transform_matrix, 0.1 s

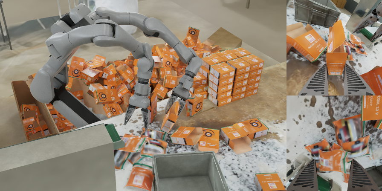R 398 -181 138, -5 -31 -95, 100 -4 -4, 107. L 528 36 91, -18 -77 -61, -90 -11 41, 51. Camera 908 -1462 1270, -28 78 -56, 94 34 0
right matrix: 0.024 0.998 -0.052 0.398 0.950 -0.039 -0.309 -0.181 -0.310 -0.042 -0.950 0.138; gripper: 0.107
left matrix: 0.387 -0.904 -0.181 0.528 -0.628 -0.115 -0.770 0.036 0.675 0.412 -0.612 0.091; gripper: 0.051

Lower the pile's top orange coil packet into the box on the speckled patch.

right matrix: 0.029 0.998 -0.060 0.394 0.948 -0.046 -0.316 -0.181 -0.318 -0.048 -0.947 0.136
left matrix: 0.403 -0.897 -0.183 0.527 -0.625 -0.124 -0.771 0.035 0.669 0.425 -0.610 0.087; gripper: 0.048
